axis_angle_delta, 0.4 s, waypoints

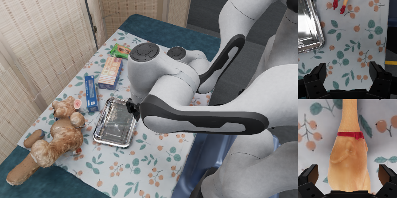R 356 7 86, 1 0 -100, -96 29 -1, 85. L 340 251 300, -1 -3 -100, -100 -8 2, 62. Camera 154 593 981, 27 -51 -81, -88 -48 1

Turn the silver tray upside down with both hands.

right position: 1.6 0.1 3.6; rotation: 0.30 -0.25 0.92 8.0; gripper: 8.5
left position: 1.8 0.9 -2.0; rotation: -0.38 0.28 0.88 11.5; gripper: 2.5
